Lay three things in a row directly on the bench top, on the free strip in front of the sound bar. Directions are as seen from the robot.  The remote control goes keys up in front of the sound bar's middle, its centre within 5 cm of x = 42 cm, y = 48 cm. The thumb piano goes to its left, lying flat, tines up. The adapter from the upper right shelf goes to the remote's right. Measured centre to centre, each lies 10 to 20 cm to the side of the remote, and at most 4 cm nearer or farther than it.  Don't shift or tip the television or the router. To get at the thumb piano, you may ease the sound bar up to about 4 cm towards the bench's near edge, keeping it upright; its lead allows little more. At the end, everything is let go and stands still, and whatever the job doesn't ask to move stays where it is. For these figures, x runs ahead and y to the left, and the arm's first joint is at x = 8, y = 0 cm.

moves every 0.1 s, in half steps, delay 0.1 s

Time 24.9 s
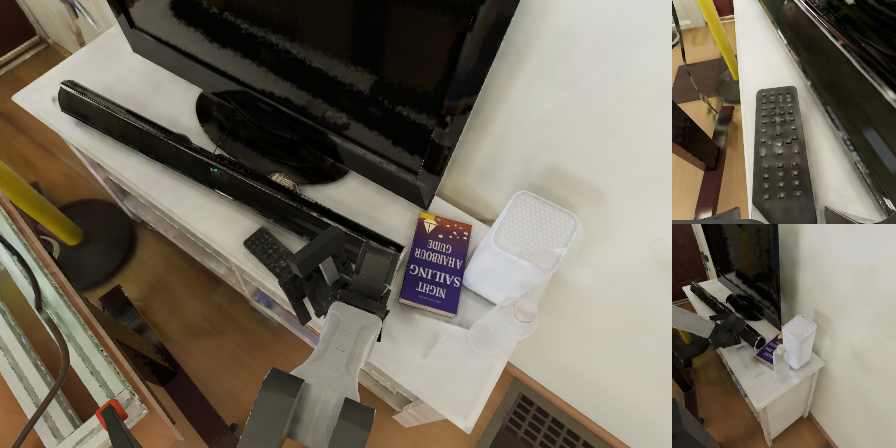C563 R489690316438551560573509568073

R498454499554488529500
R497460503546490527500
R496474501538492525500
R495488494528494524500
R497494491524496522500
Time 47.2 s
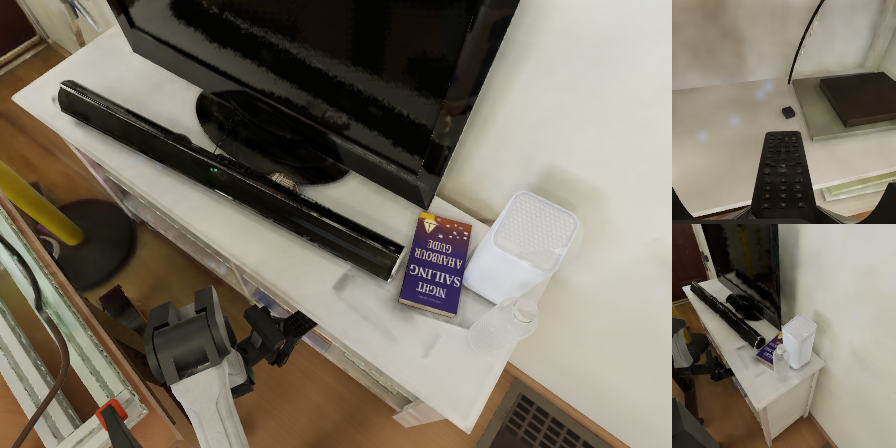C563 R480748310568540562568499426053

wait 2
R513500512503500499490
R528502525504500495490
R544506541506500494490
R558512556511500493490
R564514564511498493490
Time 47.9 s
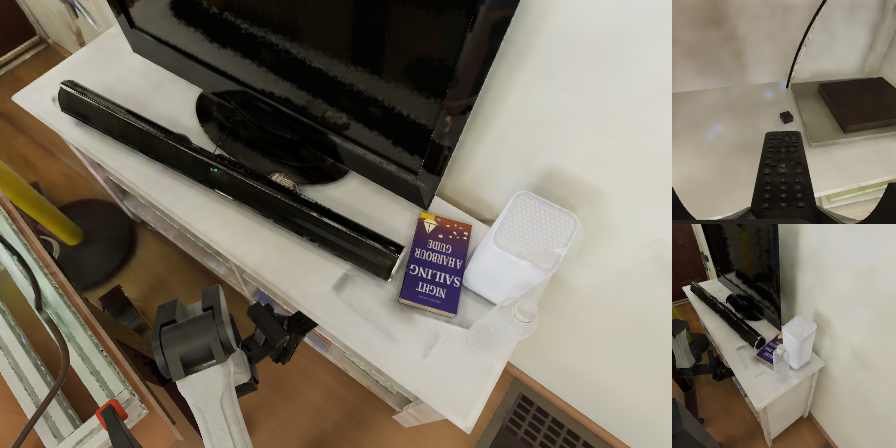C563 R485749313570537561566497425053

R560512569513494493490
R547506571512490495490
R541502570512490495490
R538500566512488495490
R535502561509490497490
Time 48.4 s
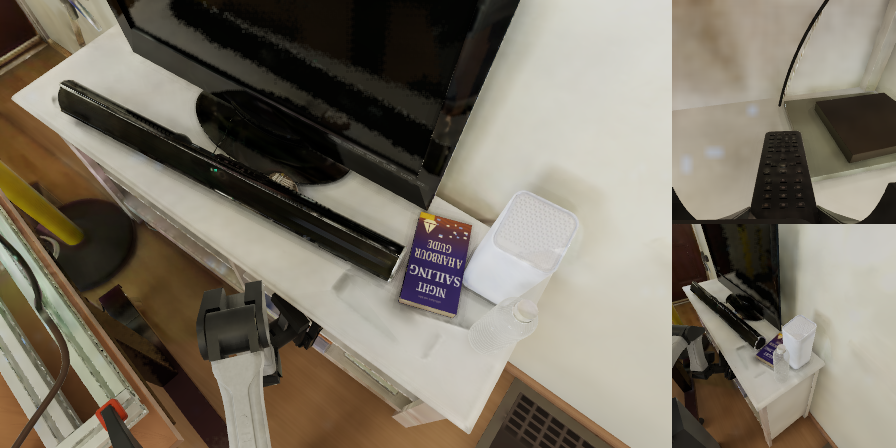C563 R496752323573531561565497424052

R527504546507490498490
R522506538506490500490
R519508533506490500490
R518512531506490500490
R516510528506492500490
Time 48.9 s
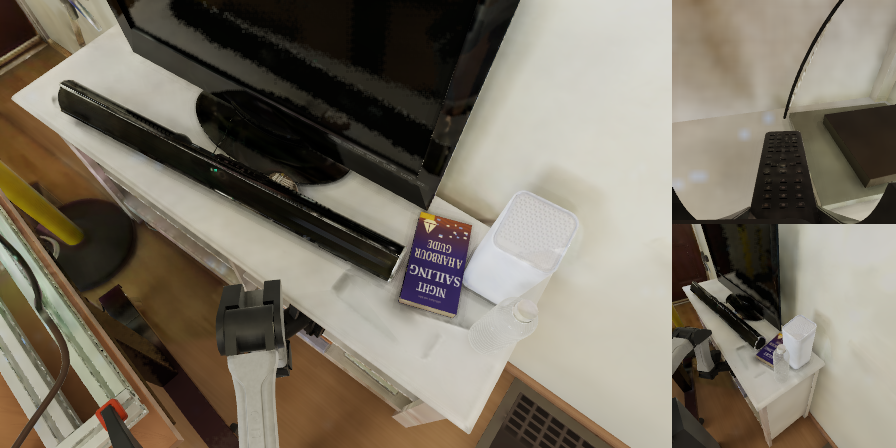C563 R501753328573530562566497425052

R513510525503492503490
R509512524502492507490
R510514522500494508490
R507518519495494509490
R504524514493494510490
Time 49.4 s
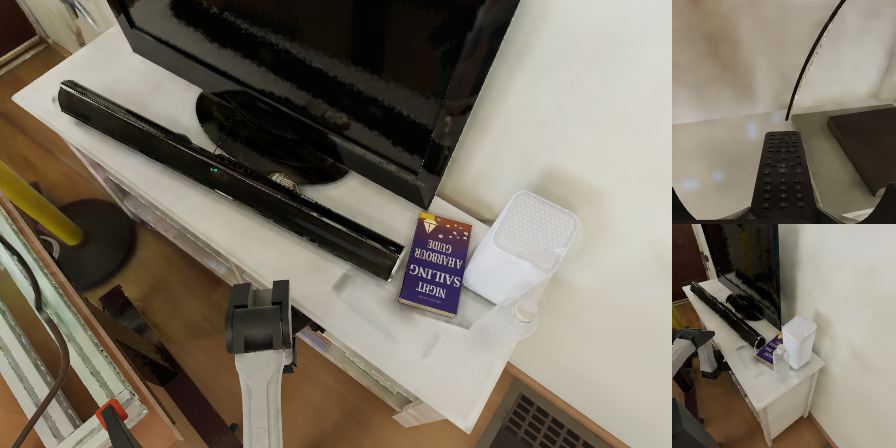C563 R503754331572530563566498425052

R503520511494494511490
R502512513498494508490
R502506515500496506490
R500506515500496506490
R500506513500494506490
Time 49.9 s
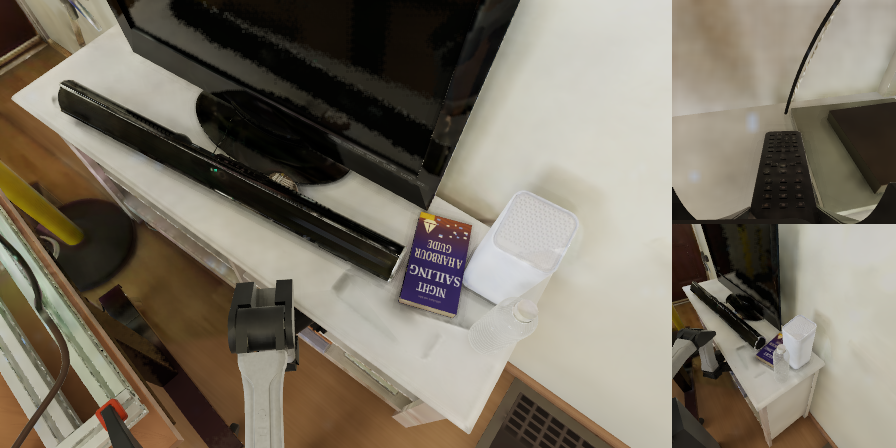C563 R504756331571534562567497425052

R500506513500494506490
R499506510501494504490
R498504508
R494504505
R495504503
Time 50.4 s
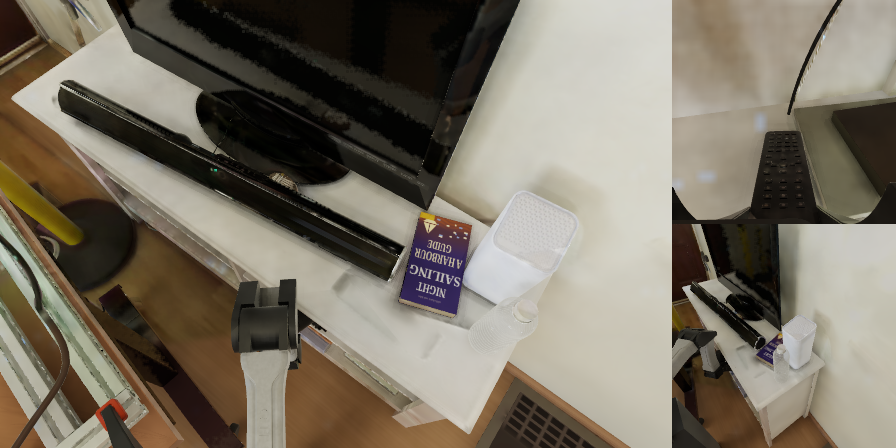C563 R504757332570535563567499426052

R497502501
hold
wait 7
R490502491497500501490
R482502484497500503490
R474502477494500505490
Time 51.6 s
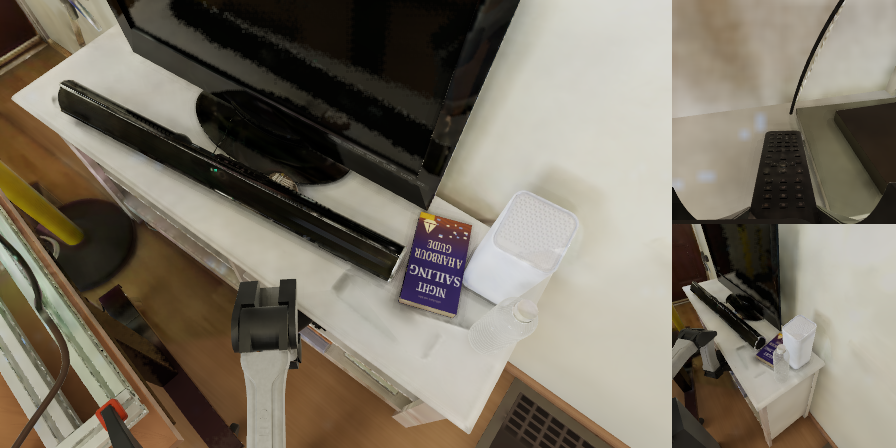C563 R504757333569535563568499427052

R466502468492500506490
R458496466489500507490
R457490470489502509490
R459486470489502509490
R462486469491504510490
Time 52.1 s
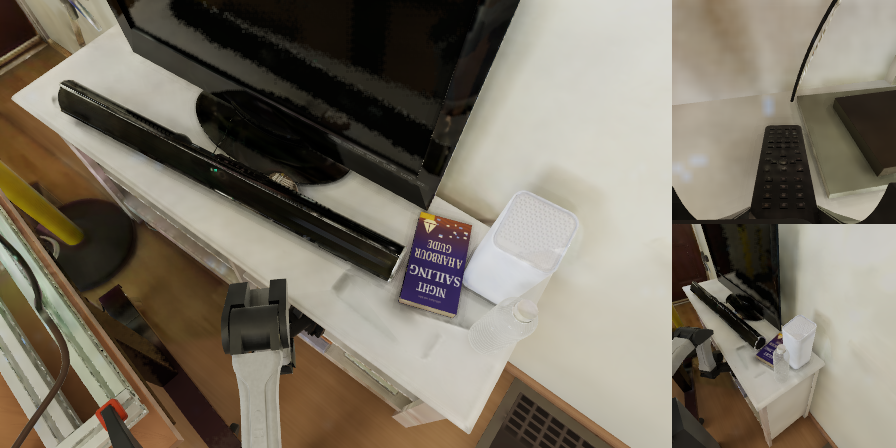C563 R498757328567540563569499428052

R462488469492504506490
R463488470492504506490
R465490470492504504490
R468490469492504504490
R468490469495504503490
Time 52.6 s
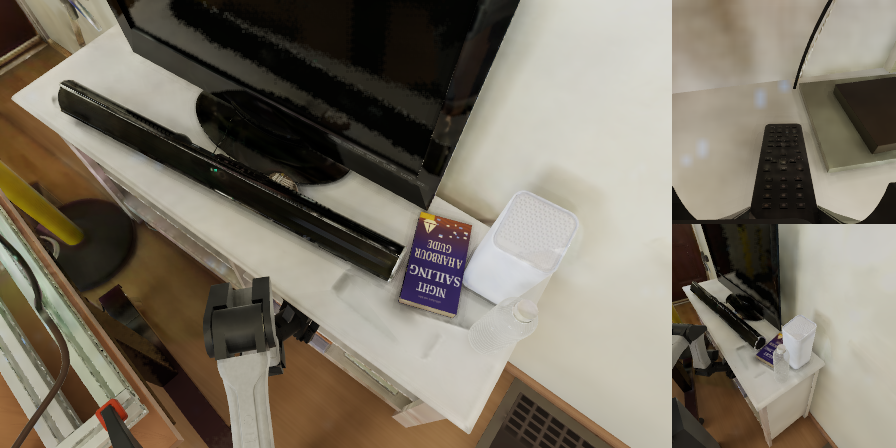C563 R492756324565544562569500427052

R468490467495504503490
R467490466495504503490
R468490467495504503490
R479490474495504503490
R480490477
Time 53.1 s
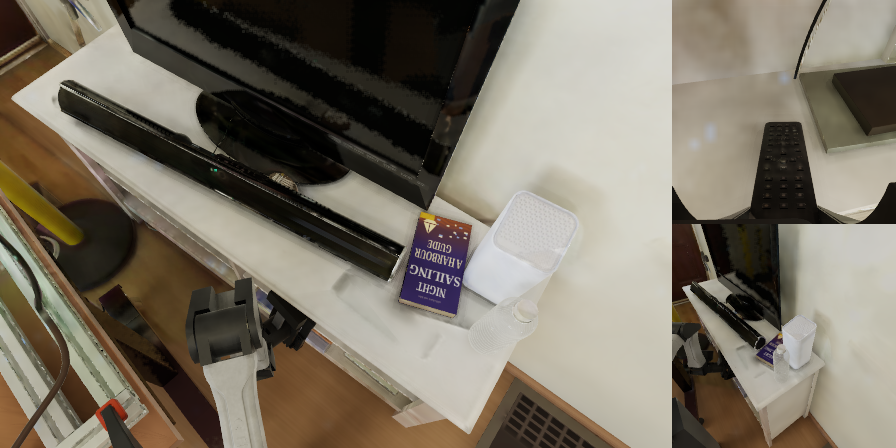C563 R486755320564546561569500427052

R482490478
R481490475
R484490478
R485490481
R485490481
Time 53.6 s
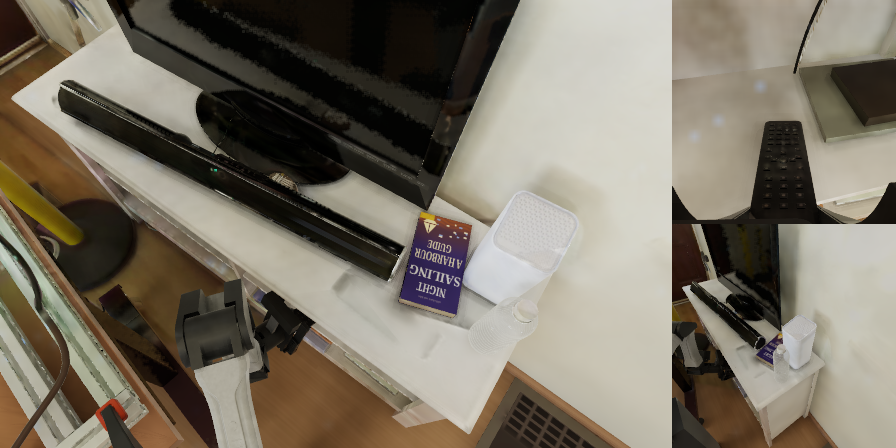C563 R484755318565547560568500427052

R482490478
R482490478
R486490483
R493488487
R497488491
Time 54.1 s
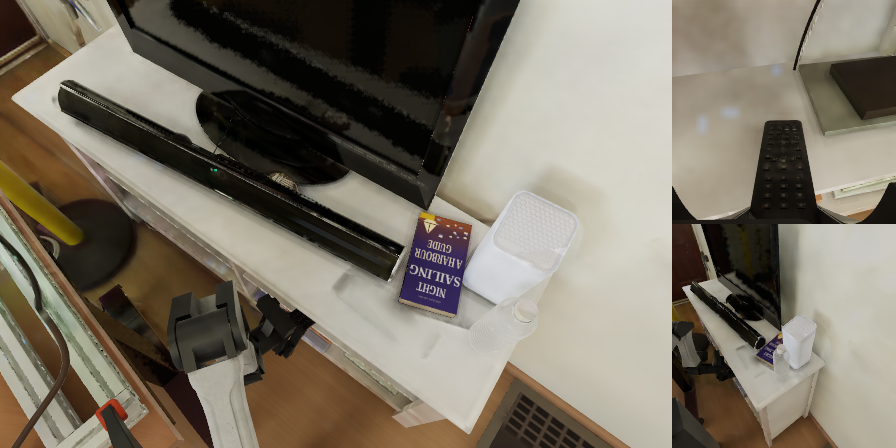C563 R482756316565547560568500427052

R497488491
R497488491
R495488494
R498492499
R499492504
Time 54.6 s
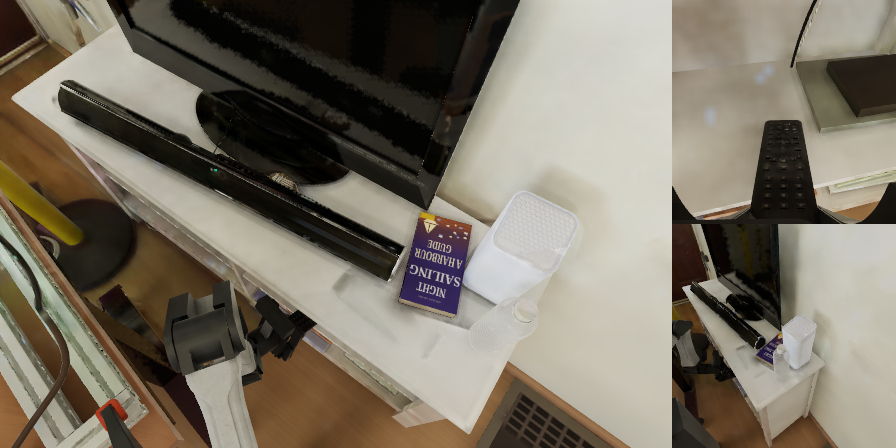C563 R481755314565549559568498426052

R501492504
R500492506
R500494506
R500494508
R500494508
R500494508
R500494506
R500494506
R500494506
R500494506
R500494506
R500494506
R500496506
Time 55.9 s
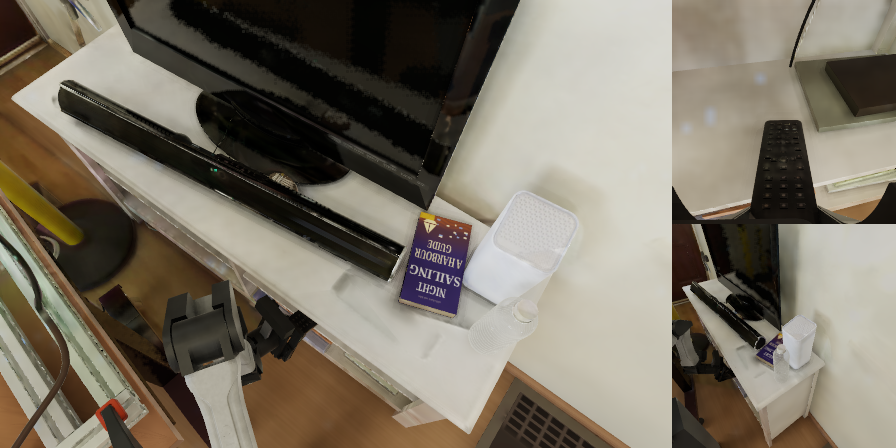C563 R481755314565549558567498426052

R498496506
R498498506
R498498506
R499498504
hold
hold
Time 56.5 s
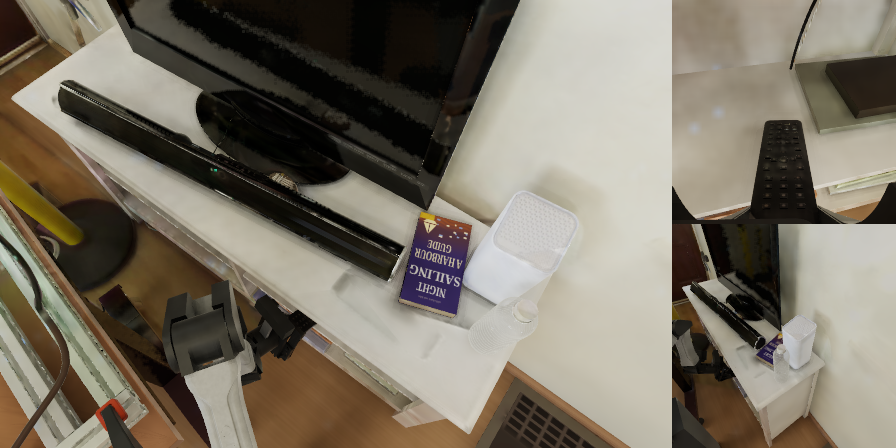C563 R481754314565548559567499426052

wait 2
R498484499501498496490
R499468497507500492490
R493456496504490493490
R490450493501482496490
R488458492498474499490
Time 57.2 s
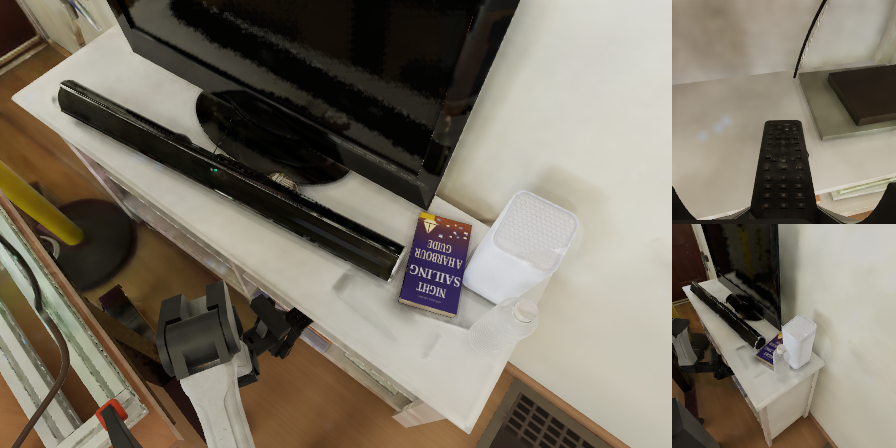C563 R480749315565545562569500428052

R482466497495466503490
R473470498494458505490
R469468499492454506490
R466462500494452506490
R463458505496452507490
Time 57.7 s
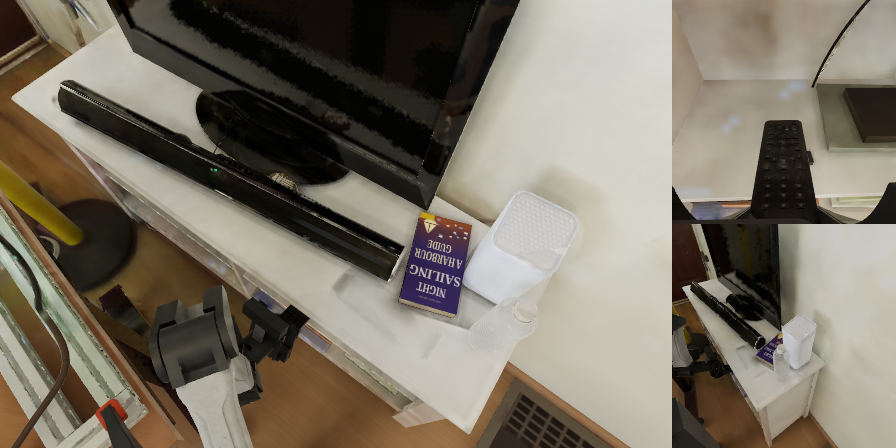C563 R477740312550546573583497444052

R467462506496456507490
R472470504496460505490
R479480500494468505490
R485488495494472505490
R491498495495480503490
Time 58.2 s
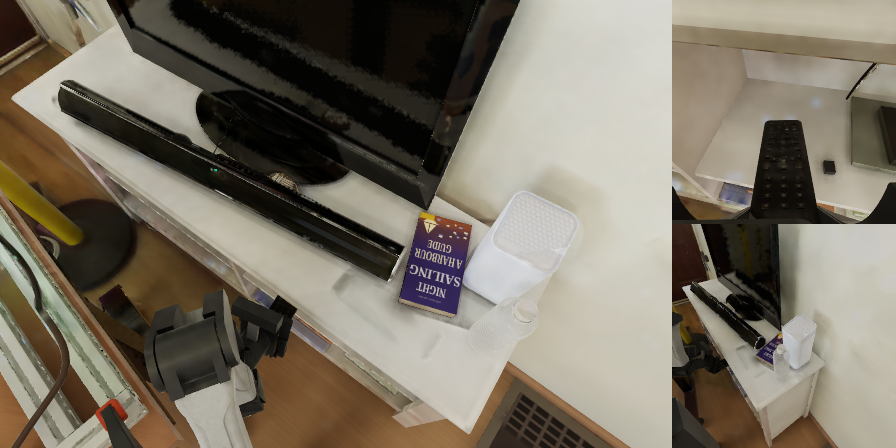C563 R472733313535548581592499461052

R495502496495486503490
R497506495495492503490
R500506494495494503490
R502506494495494503490
R502508492495494503490
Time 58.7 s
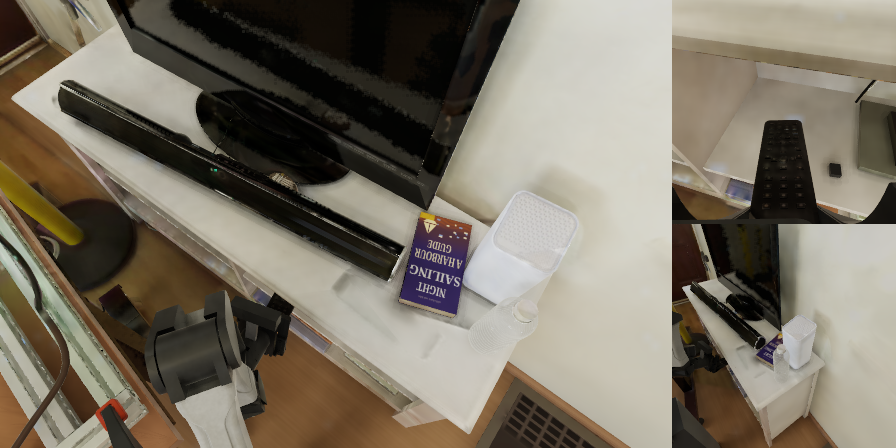C563 R471732313530548582594499466052

R502508494
R501506496
hold
hold
hold
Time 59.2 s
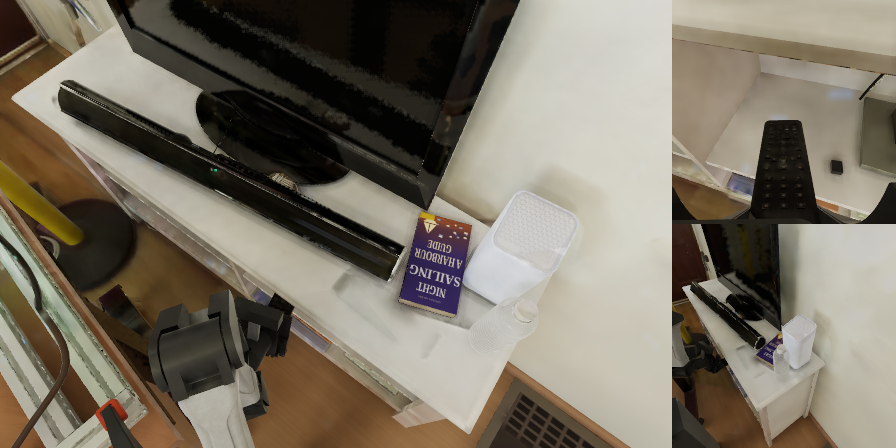C563 R471733312527550582595499469052

hold
hold
R495492496500494500490
R488482492498484499490
R476468490498472499490
R465450497499464502490
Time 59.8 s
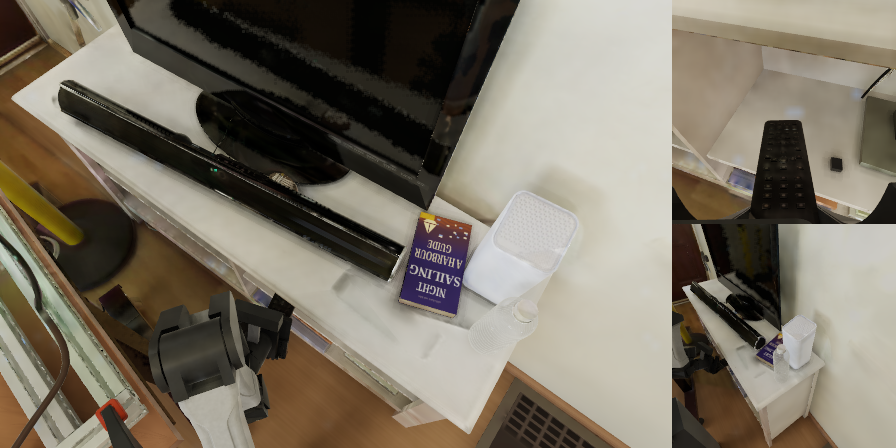C563 R471733310524552582596498472052

R455438503503456503490
R449436501503452503490
R447440494504450501490
R445444487502448501490
R446446485502446501490
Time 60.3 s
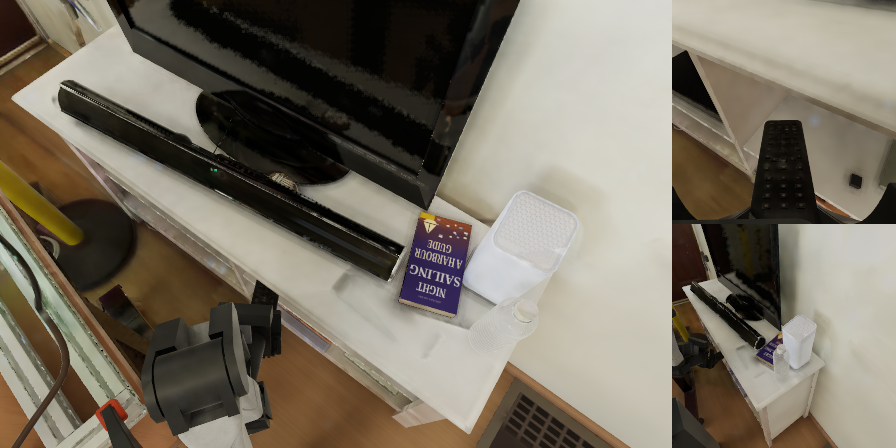C563 R464721309502551586600500497052

R447448483502446501490
R448452479503446499490
R448460471499446497490
R451464470499446497490
R452462472498448499490
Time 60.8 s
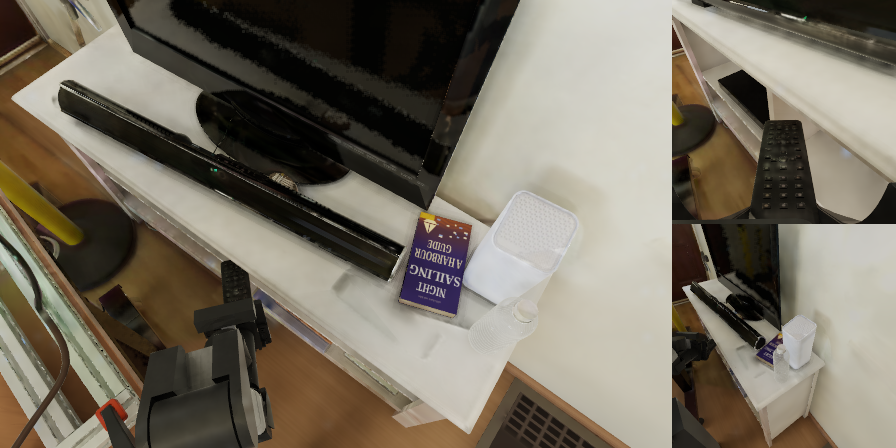C563 R455707308475543587596500527052

R455460482500448500490
R457458484501448503490
R461456498503448505490
R461452511504448508490
R464444541507450511490
